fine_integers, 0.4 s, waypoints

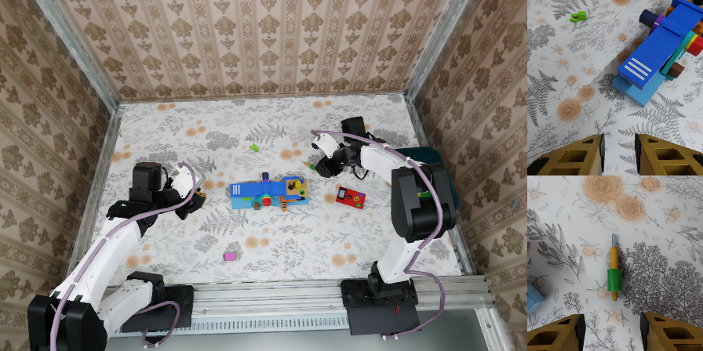R 393 -193 69, 37 39 -84, 75 -66 2, 38. L 261 179 150, 50 -56 -67, -74 -67 1, 21. Camera -138 -9 939, 49 1 -87, -3 -100 -2
39285,-19337,6883,-25682,-11795,-7642,3756,26070,17931,14972,23730,-10541,10574,2090

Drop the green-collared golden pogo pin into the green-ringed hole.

39459,-19227,5010,-25604,-11836,-7629,3786,26065,17930,14972,23736,-10537,10545,1994
